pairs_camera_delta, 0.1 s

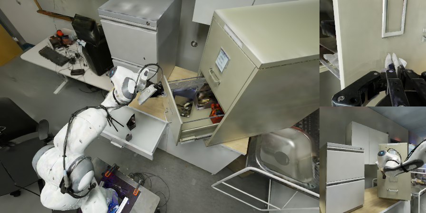R 32 -75 979, 73 24 64, -65 55 52, 0. Camera 1116, 0 -57 -82

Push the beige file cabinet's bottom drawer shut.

position x=+70 y=-15 z=+15 rotation rx=+0.4 ry=-0.3 rz=+0.1 grip=+1
